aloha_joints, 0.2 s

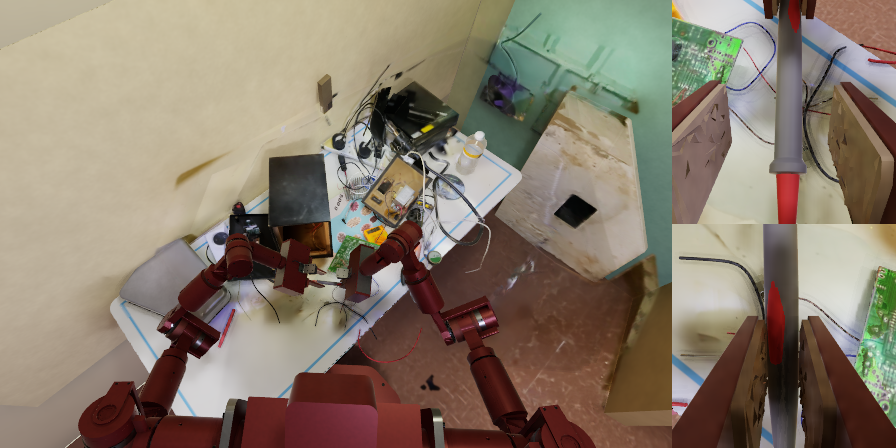R joints 158 -99 -118 -68 47 114 -36, 412 -16 156, 3 37 -93, 100 -9 0, 9. L joints 33 86 -45 -86 -73 83 33, 420 58 165, -4 -71 -70, -100 7 -1, 33. Camera 43 -8 1198, 48 2 -88, 4 -100 0
[0.582, 1.499, -0.781, -1.495, -1.277, 1.449, 0.572, 0.44, 2.760, -1.736, -2.058, -1.183, 0.812, 1.982, -0.633, 0.13]

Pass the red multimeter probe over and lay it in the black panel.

[0.606, 1.527, -0.756, -1.475, -1.245, 1.414, 0.572, 0.43, 2.760, -1.736, -2.058, -1.183, 0.812, 1.982, -0.633, 0.00]
